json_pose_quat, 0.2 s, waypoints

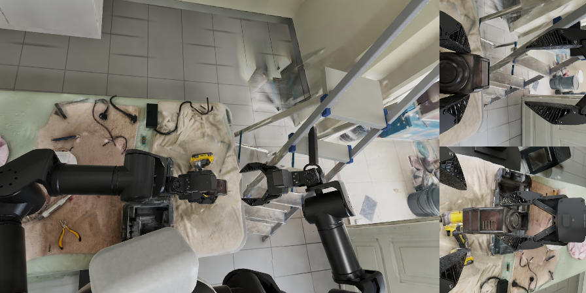R 315 -332 375, 10 62 -78, 99 0 13, 85. L 322 -254 329, 8 -77 -63, -99 0 -13, 57. Camera 144 5 1239, 33 -29 -90, -10 -96 27
{"right": {"position": [0.315, -0.332, 0.375], "rotation": [0.190, -0.652, -0.680, -0.276], "gripper": 0.085}, "left": {"position": [0.322, -0.254, 0.329], "rotation": [0.262, 0.617, -0.658, 0.342], "gripper": 0.057}}

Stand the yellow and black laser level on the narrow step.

{"right": {"position": [0.318, -0.311, 0.348]}, "left": {"rotation": [0.262, 0.618, -0.658, 0.343], "gripper": 0.016}}
